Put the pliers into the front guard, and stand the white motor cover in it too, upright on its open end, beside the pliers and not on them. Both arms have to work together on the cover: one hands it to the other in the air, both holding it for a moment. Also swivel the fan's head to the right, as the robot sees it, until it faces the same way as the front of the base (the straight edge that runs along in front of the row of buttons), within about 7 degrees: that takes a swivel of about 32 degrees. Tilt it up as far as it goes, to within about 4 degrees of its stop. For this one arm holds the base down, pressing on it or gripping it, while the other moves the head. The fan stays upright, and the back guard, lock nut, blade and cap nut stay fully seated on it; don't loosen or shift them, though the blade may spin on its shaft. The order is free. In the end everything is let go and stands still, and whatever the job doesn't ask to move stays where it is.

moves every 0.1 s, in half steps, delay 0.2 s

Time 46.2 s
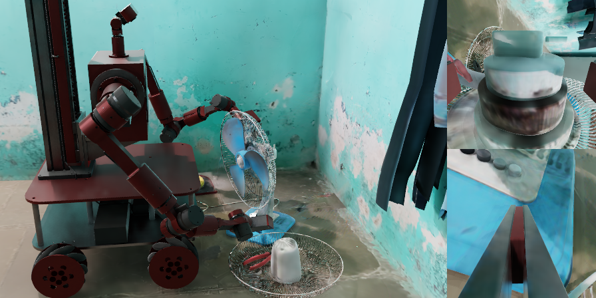C521 R538757693536561570593471477000e462690583 L541678727547541422513409461094e440681811

R500506506 L507504490
R501506504 L507504491
R501504504 L505504491
R501504504 L505504491
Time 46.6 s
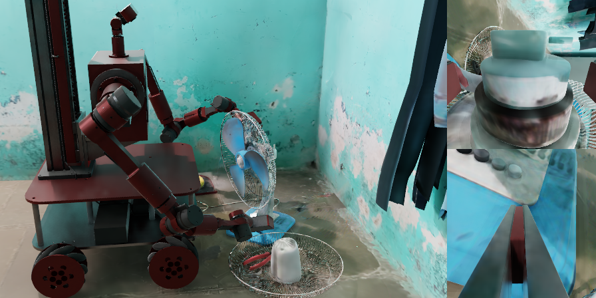C521 R538758694536561570593471477000e461691586 L542679725547541422513409461094e440681809

R499504504 L504502495
R498502499 L504502495
R499502498 L504504495
L504502495
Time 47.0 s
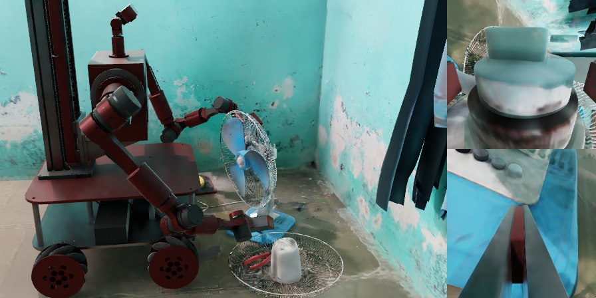C521 R539759695537561570593471477000e461690587 L543680723547541422513409461094e441681808

R499502498 L504502495
R499504498 L503502497
R498504499 L503502497
R498502499 L504502495
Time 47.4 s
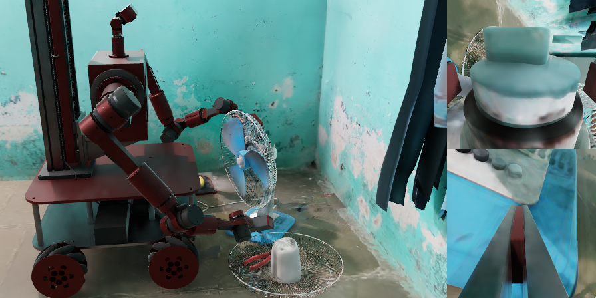C521 R539759695537561570593471477000e461691587 L544681722547541422513409461094e442681807

R499502498 L504502495
R497504497 L504502495
R497504497 L504502495
R497504497 L504502495
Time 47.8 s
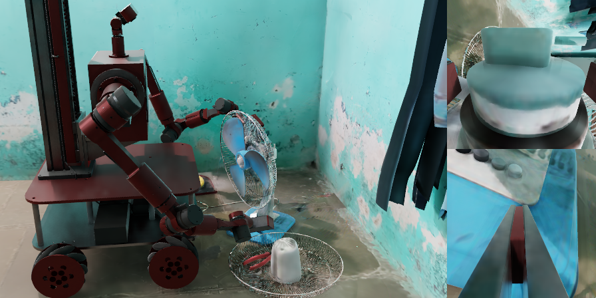C521 R538759695537560571593471476000e461691587 L545681721547541422513409461094e442681806

R499504498 L502502494
R499504498
R499502498
R499504498
